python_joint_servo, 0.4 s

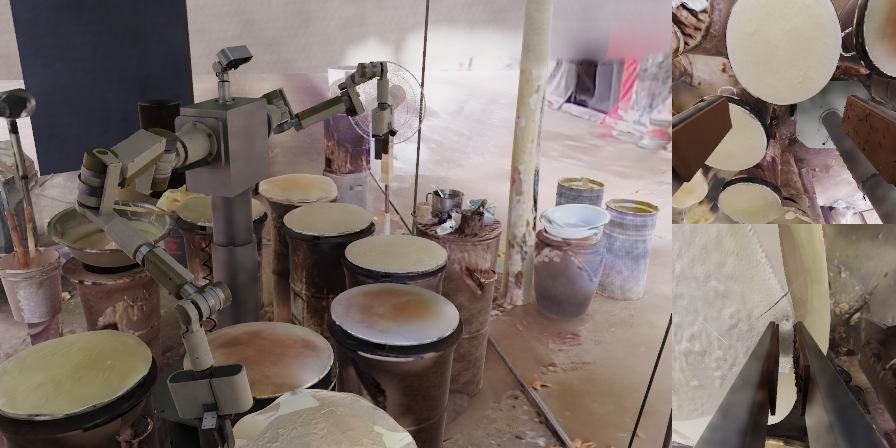R joints -21 13 -61 -77 -61 -126, 446 -836 89, 19 5 -98, -95 -26 -19, 9. L joints -25 36 -107 -110 105 -56, 419 379 417, 0 1 -100, 1 -100 -1, 84. Camera 985 -1676 916, -32 88 -34, 94 34 0
right.servo_j([-0.360, 0.221, -1.059, -1.346, -1.065, -2.194])
right.gripper.move(0.009)
left.servo_j([-0.437, 0.634, -1.870, -1.919, 1.833, -0.982])
left.gripper.move(0.084)

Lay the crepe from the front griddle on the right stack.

right.servo_j([-0.371, 0.248, -1.024, -1.340, -1.071, -2.203])
right.gripper.move(0.000)
